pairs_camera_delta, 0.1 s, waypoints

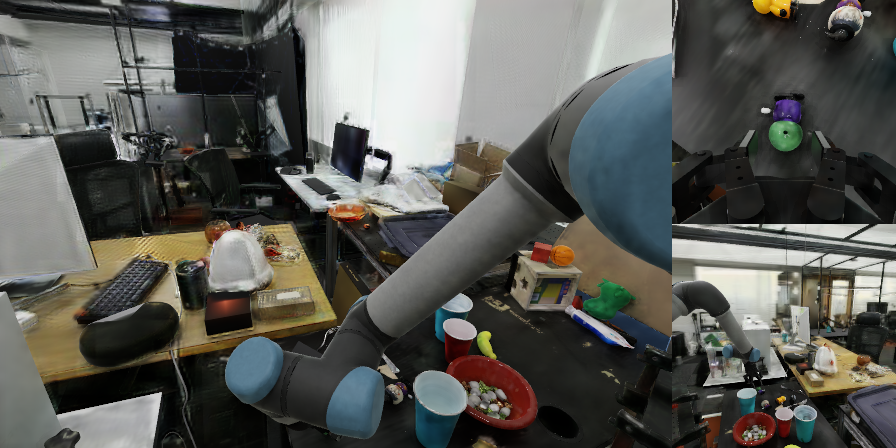R -26 373 616, 28 66 70, 81 23 -54, 49. Camera 619, 2 -93 -37

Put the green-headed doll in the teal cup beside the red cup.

position x=+8 y=+14 z=+16 rotation rx=+0.0 ry=+0.2 rz=-0.3 grip=+1
